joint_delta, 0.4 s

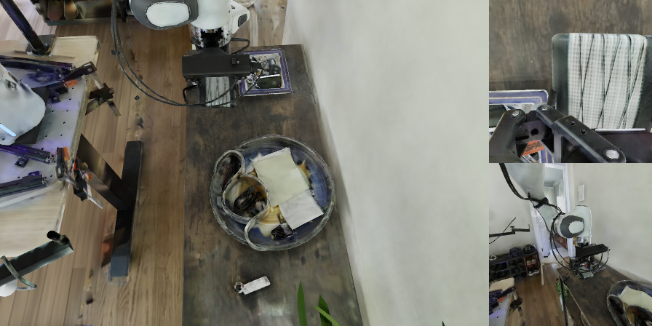R joints -23 18 22 -131 -13 147 -80, 530 3 76, 0 0 -100, -100 1 0, 83. Camera 564 -526 700, 3 45 -89, 100 -6 0

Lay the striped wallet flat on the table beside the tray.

R471581455567479511435459
